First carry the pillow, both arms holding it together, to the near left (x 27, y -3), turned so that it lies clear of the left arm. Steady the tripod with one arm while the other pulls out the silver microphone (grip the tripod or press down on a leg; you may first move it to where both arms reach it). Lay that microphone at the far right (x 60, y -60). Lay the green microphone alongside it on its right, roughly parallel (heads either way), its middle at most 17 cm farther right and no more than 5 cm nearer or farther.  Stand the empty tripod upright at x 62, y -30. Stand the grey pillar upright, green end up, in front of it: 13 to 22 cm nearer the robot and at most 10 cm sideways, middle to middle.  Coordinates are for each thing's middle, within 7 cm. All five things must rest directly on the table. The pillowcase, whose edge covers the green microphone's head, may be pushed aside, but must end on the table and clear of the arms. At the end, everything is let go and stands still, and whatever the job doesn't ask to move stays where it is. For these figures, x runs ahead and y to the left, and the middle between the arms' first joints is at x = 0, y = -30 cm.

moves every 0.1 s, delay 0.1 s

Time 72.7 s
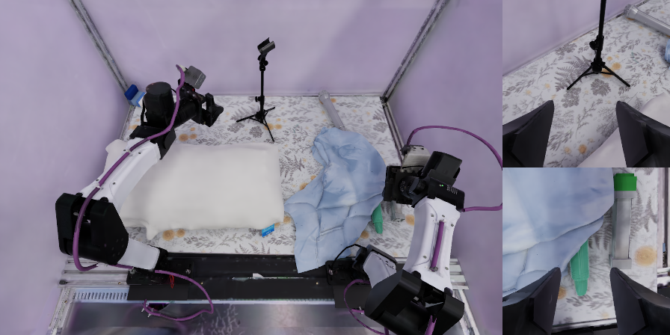C559 R604682333510581557599496488051 L468644394559521578580500439061

R487523467494497505500
R487520473495497505500
R487520476495497505500
R486519477495497505500
R487518478495497505500
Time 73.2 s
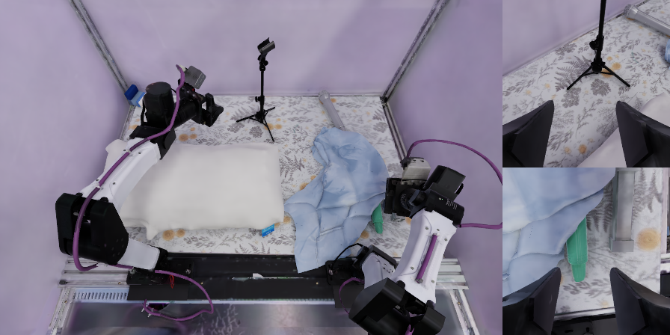C559 R604684326511582557599495489051 L468644394559521578580500439061

R487518479496497505500
R487519479496498505500
R487519482496498506500
R487517485496498506500
R487516488496498506500
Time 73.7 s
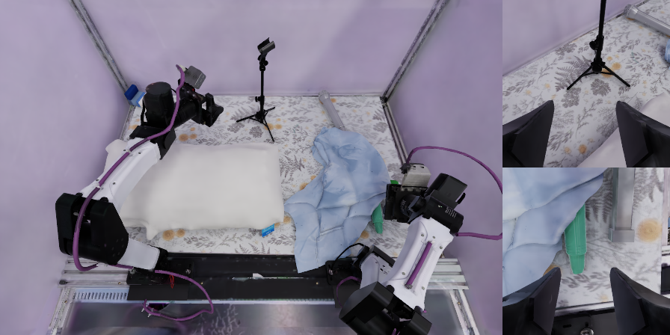C559 R604685323511582557599494489051 L468644394559521578580500439061

R487515489496498506500
R487516489495498506500
R487516490495498506500
R489513491496498505500
R493507494498499503500
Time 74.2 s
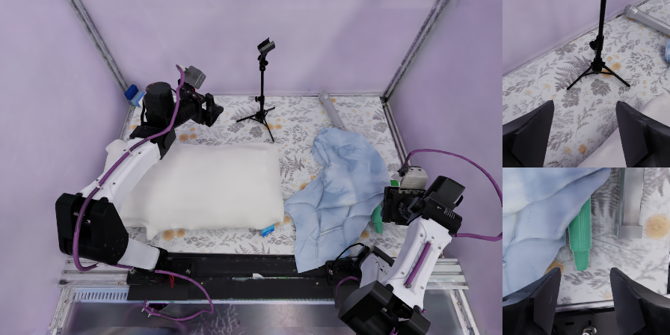C559 R602689321507584554600498490051 L468644394559521578580500439061

R497502498
hold
hold
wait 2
R500514495
R500528490500499500500
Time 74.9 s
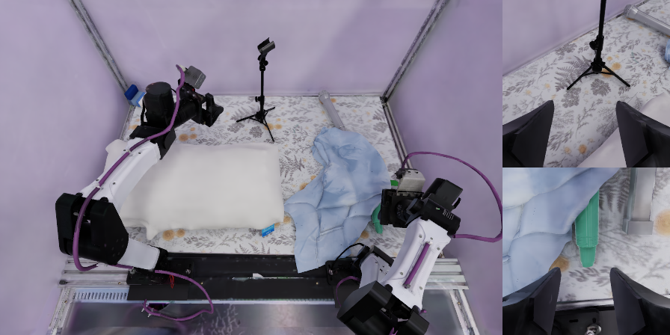C559 R600690320506584553600499491051 L468644394559521578580500439061

R501540486500498500500
R504525494502497498500
R506523502504496496500
R508524507505496495500
R507526509504497496495
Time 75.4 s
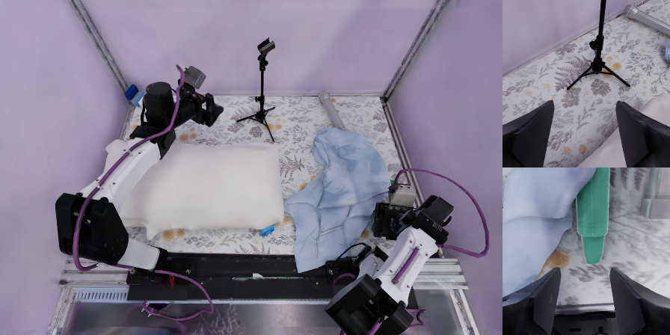C559 R599704314503586551600501492051 L468644394559521578580500439061

R509520512504499496495
R511508522505499495495
R512503527504499495500
R509500528504500496500
R510498525503502496500
